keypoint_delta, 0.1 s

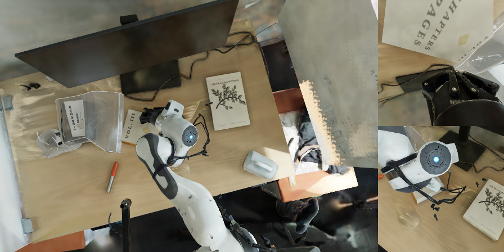R -191 1336 179, -54 76 35, -82 -40 -41, 0. Camera 1408, -1 100 9, 100 1 0

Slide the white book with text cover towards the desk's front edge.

R499502511496493506496493505
